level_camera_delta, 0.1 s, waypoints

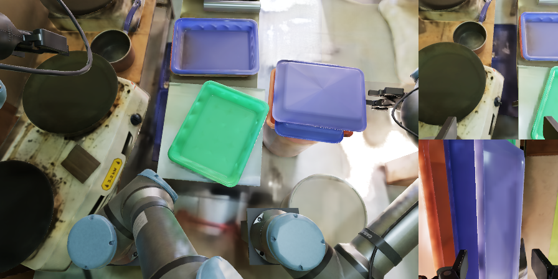R 599 901 468, -95 19 26, -18 -98 4, 70. L -341 416 327, 2 90 44, 100 -2 -1, 88. Camera 945, -2 95 31, 100 2 0

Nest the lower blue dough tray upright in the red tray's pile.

R494498503501500500501
